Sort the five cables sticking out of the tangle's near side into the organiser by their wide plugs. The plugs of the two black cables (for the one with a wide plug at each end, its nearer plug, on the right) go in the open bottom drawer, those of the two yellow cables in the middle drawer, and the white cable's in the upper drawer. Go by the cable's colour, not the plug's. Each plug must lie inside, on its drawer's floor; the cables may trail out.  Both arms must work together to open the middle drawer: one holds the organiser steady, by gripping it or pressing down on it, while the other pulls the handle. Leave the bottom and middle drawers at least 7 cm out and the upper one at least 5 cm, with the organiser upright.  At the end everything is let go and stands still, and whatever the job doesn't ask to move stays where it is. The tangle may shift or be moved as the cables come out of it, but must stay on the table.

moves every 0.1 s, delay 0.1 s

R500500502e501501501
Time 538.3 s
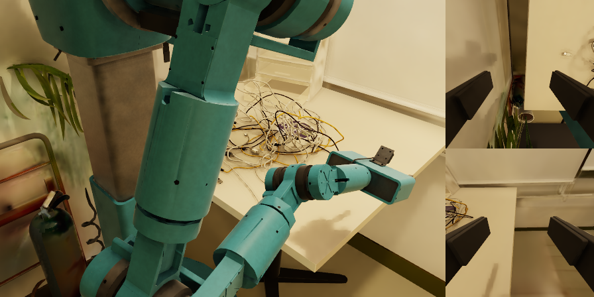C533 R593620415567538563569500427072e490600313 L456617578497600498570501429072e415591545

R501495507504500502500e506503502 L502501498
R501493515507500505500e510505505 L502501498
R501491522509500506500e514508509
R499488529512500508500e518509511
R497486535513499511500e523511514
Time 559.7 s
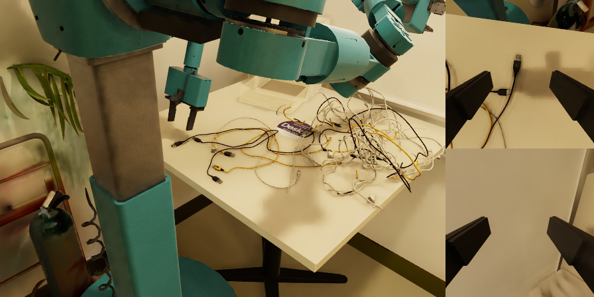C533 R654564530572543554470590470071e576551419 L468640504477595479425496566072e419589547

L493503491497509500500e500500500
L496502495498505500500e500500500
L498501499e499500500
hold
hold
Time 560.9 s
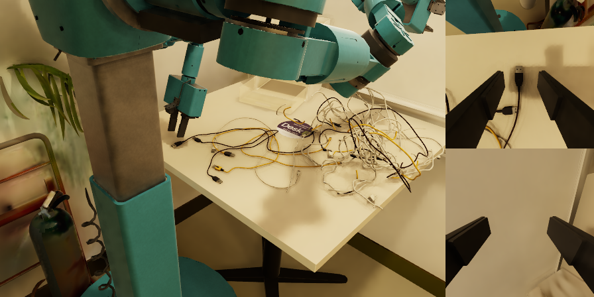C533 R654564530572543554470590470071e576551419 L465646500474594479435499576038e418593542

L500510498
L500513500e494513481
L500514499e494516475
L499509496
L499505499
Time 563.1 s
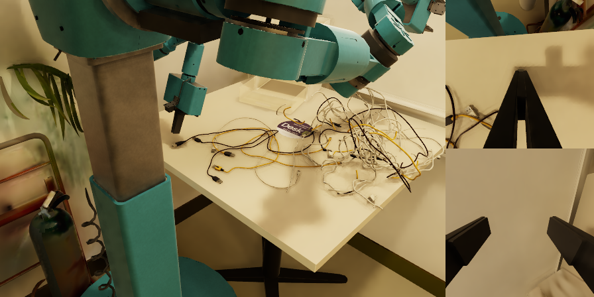C533 R654564530572543554470590470071e576551419 L465643499474594479436499576000e418602524

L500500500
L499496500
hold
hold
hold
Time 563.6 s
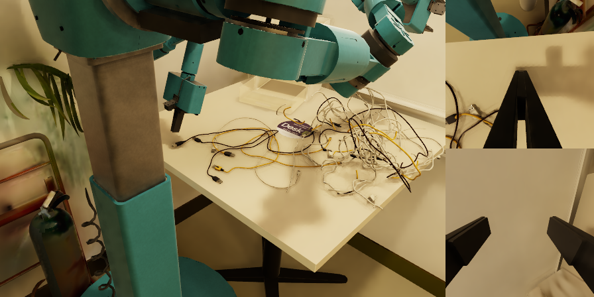C533 R654564530572543554470590470071e576551419 L465642499474594479435500576000e418602523

L500500500500500500532
L500500500500500500532
L500500500500500500522
L500500500500500500506
hold
hold
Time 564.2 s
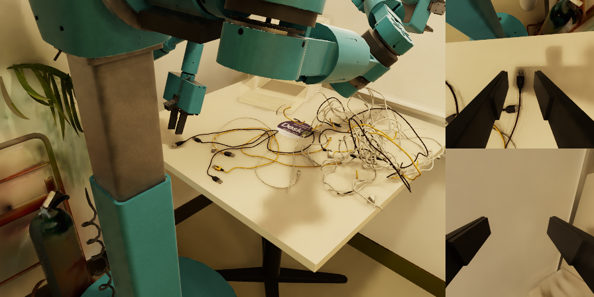C533 R654564530572543554470590470071e576551419 L465642499474594479435500576032e418602523

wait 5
L500505500
L501509500500501500500
L501509501
L501509501500501500500
L500508501
L500507501500501501500e499502494
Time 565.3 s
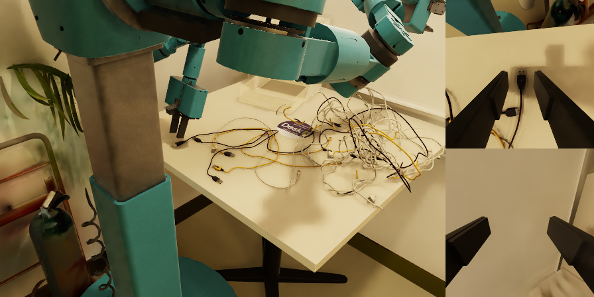C533 R654564530572543554470590470071e576551419 L466646499474594479437500577032e417602523

L500507500e500502492
L501506499
L500505500500501500500
L500504500
L500504500
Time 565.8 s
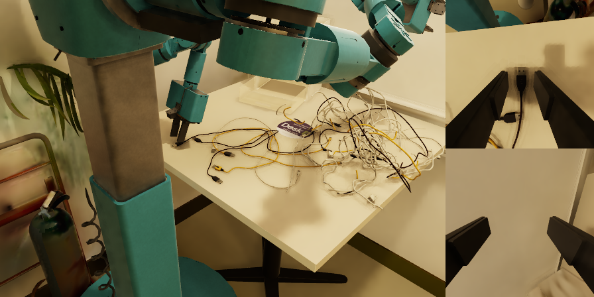C533 R654564530572543554470590470071e576551419 L466649499473594479438500578032e417603522

L500504501
L500504501
L500503500e500502494
L500503500e500502493
hold
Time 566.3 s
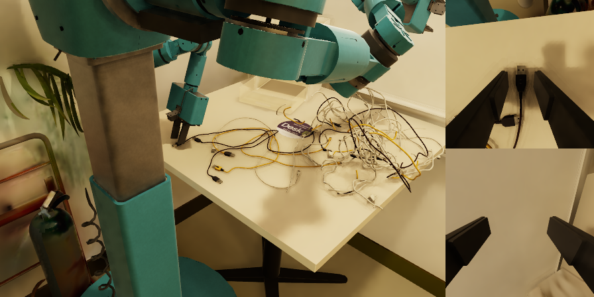C533 R654564530572543554470590470071e576551419 L466651500473594479438500578032e416604521

L500501500
L501502500500501500500
L500502500
L500502500
L500503500
